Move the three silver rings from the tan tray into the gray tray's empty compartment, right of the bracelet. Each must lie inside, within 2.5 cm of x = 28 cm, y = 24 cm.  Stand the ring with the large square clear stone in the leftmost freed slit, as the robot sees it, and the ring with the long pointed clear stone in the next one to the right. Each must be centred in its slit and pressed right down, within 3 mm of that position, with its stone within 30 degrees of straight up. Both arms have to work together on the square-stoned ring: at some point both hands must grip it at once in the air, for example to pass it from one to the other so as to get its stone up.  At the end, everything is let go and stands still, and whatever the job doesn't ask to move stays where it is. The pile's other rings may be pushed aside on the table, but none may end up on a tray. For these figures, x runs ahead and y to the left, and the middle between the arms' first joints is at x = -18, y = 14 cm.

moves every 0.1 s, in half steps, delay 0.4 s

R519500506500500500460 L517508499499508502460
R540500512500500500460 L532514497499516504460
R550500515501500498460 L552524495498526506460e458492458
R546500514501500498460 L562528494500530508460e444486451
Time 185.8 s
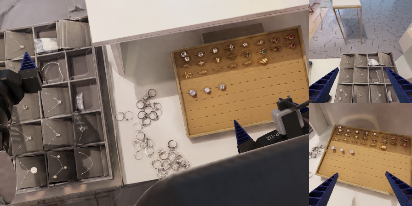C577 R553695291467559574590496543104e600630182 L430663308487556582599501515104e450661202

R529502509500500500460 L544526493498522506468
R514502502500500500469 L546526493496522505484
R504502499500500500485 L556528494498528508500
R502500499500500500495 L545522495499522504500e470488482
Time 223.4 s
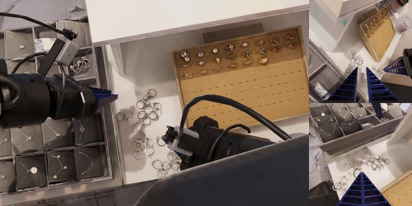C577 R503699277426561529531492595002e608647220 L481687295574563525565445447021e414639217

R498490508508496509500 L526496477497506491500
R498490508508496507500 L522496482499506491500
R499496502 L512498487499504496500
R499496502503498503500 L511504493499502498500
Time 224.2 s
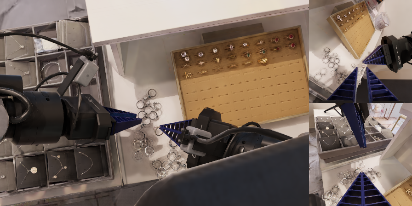C577 R502692281416545532526481595002e615642225 L493684284585551514550433444021e418644213

R498494501 L512504493
R499498502503498503500 L512504495501502498500
L507504496
L502504499
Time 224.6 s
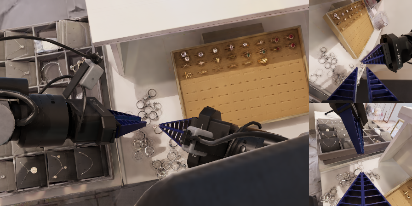C577 R501691282415542532526480595002e616641227 L495685282585550513548432444021e419645213

hold
hold
hold
hold
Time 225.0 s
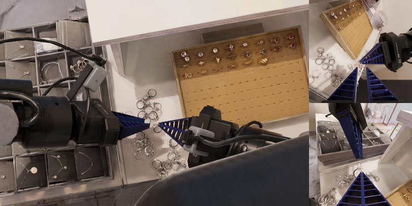C577 R501691282414539532525479594002e617641228 L497685282586549513547432444021e420646212

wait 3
L507506498498498499500
L513510498498496501500
L513512498
L506504500
L504506499
L506508500499498502500
L509510499
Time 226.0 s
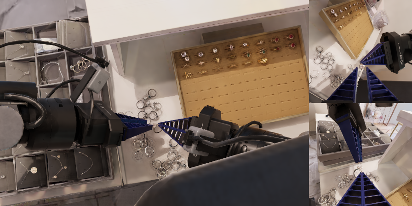C577 R501691282414539532525478594002e617641228 L498687281586550513548431445021e420646212

L509506499500498500500
L506506500
L504504499
hold
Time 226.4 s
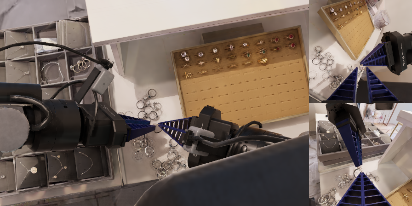C577 R501691282414539532525478594002e617641228 L500688281585550514549432446021e421647212

hold
hold
hold
hold
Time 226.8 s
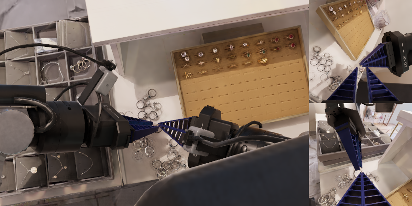C577 R501691282414539532525478594002e617641228 L501689281585550514549432446021e422647211

L500500500500498500480
L500498500500498500480
L500498500500500500491
L500498500500500500491
L500498500500500500491
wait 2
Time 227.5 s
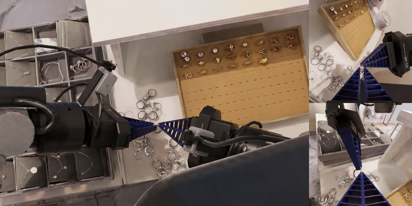C577 R501691282414539532525479594002e617641228 L501690281585551515550432447010e422647211

hold
hold
hold
hold
R500500500500500500514
R500500500500500500509
R500500500500500500505
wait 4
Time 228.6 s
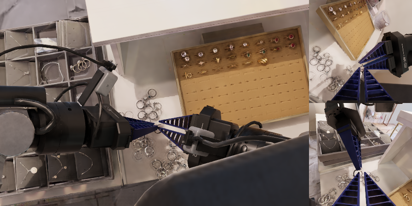C577 R501690282414539532525479594011e617640228 L501689281585550515550432447010e421647211

R524490497
R549482492499500498500
R563486500492500491500 L503502503503502503491
R567492514487500488500 L506502506506506506491
R568496523487500488500 L510500507508508507491
R541496515494500492500 L509500505507504504491
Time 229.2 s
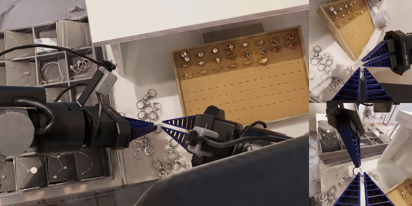C577 R504690282414540532525478594009e620637229 L501689281585551515550432447010e421647211

R541496515494500492500 L511502505510506507491
R557498518487500488500 L514504509514510510491
R569498527488500486500 L519502512515512511491
R543496517494500492500 L514500509510508507491
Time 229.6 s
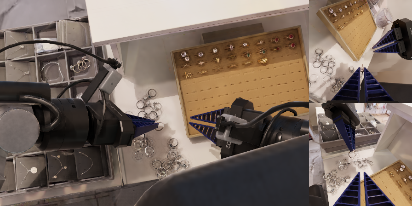C577 R517689284418549528524484596010e629624235 L502690282583553515551436443010e422647213

R546500514492500491500 L514500509512510508491
R558500516486500490500 L514504510515512511491
R572502526488500484500 L519502512517512512491
R547502517493500489500 L512500508512508508491
